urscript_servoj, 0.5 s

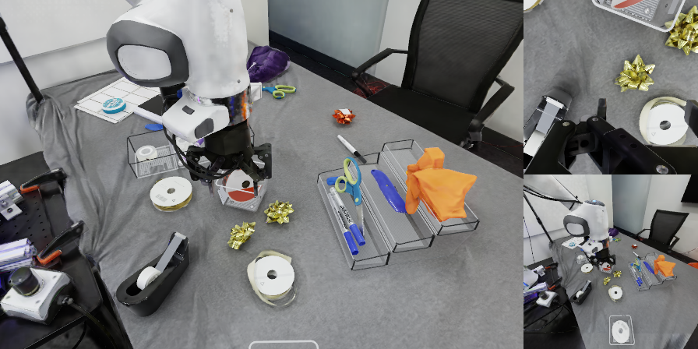R joints -8 20 -27 -122 14 140 80, 468 -328 151, 0 0 -100, 80 -59 0, 76. Camera 268 -727 592, 41 62 -67, 81 -58 -4
servoj([-0.1455, 0.3502, -0.4721, -2.1378, 0.2445, 2.4394, 1.4005])
rq_move(36)

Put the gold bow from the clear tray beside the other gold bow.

halt
